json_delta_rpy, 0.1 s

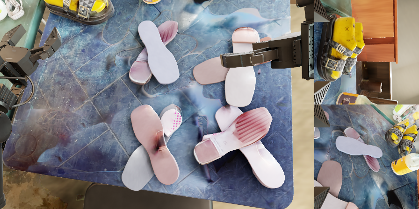R 460 -296 177, 35 62 -70, 49 -76 -43, 108. L 585 246 165, 96 -12 -26, -13 -99 -1, 108. Camera 158 -195 703, 31 14 -94, 4 -99 -14

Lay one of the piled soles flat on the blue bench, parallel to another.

{"right": {"position": {"x": -9.1, "y": 8.7, "z": -1.3}, "rotation": {"roll": -1.6, "pitch": 3.1, "yaw": 2.5}}}
